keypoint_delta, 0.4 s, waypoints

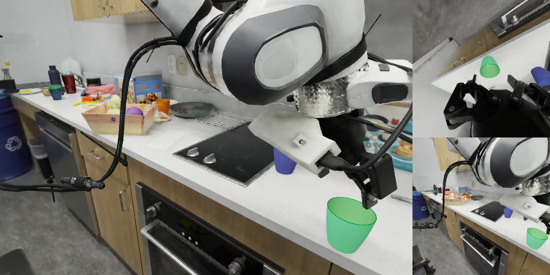R 231 226 329, 38 92 12, -31 0 95, 88. Camera 351, 0 37 93, 100 0 0

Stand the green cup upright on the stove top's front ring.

R509500498504498502503497501
